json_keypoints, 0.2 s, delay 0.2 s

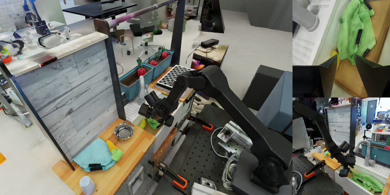R 494 -146 0, 46 -35 -82, -87 -36 -33, 35. Camera 164 368 676, 45 -61 -65, -80 -59 0
{"arm": {"points": [439.1, -104.1, 97.9, 518.2, -135.7, 9.0, 470.4, -155.7, -9.4]}}

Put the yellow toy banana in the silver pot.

{"arm": {"points": [500.0, -73.1, 90.3, 564.2, -93.8, -12.7, 511.5, -99.6, -29.4]}}
